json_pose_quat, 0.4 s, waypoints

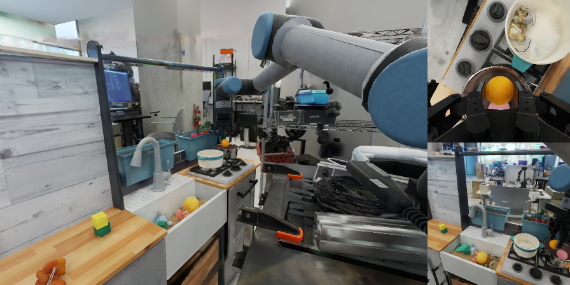R 649 -519 137, -12 13 -98, 92 39 -6, 38. Camera 260 453 373, 41 -88 -23, -91 -42 0
{"arm": {"position": [0.649, -0.519, 0.137], "rotation": [0.088, -0.554, -0.828, -0.021], "gripper": 0.038}}

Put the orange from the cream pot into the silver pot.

{"arm": {"position": [0.641, -0.533, 0.081], "rotation": [0.096, -0.502, -0.859, -0.003], "gripper": 0.000}}
